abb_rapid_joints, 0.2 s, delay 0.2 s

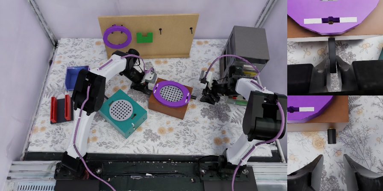R joints -9 99 57 -34 -48 -72, 340 -250 67, 28 71 -65, 94 -35 2, 35. L joints -25 135 108 -58 48 82, 385 19 46, -25 -70 -67, -94 34 0, 10. Camera -173 12 972, 50 2 -87, 1 -100 -2
T_ROB_R: MoveAbsJ [-8.8,98.8,57.2,-33.6,-47.5,-71.6], vmax, fine, tool0;
T_ROB_R: g_MoveTo 35.4;
T_ROB_L: MoveAbsJ [-24.7,135.3,108.3,-57.6,48.0,82.4], vmax, fine, tool0;
T_ROB_L: g_MoveTo 9.9;

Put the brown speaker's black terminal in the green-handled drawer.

T_ROB_R: MoveAbsJ [-8.9,98.8,56.8,-34.1,-48.1,-71.4], vmax, fine, tool0;
T_ROB_R: g_MoveTo 36.0;
T_ROB_L: MoveAbsJ [-24.7,135.3,108.3,-57.6,48.1,82.4], vmax, fine, tool0;
T_ROB_L: g_MoveTo 0.0;
